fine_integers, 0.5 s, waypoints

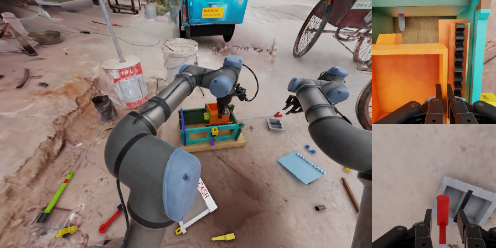R 788 -626 128, 14 22 -97, -97 -17 -17, 34. L 637 -147 213, -1 0 -100, -99 -17 1, 7. Camera 94 4 750, 66 6 -75, 6 -100 -3
78757,-62646,12773,-22207,18404,510,3370,63715,-14652,21298,24002,-20242,-116,655

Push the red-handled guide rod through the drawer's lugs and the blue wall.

78754,-62645,12756,-22349,18283,460,3377,63769,-14629,19180,23944,-20038,2,0
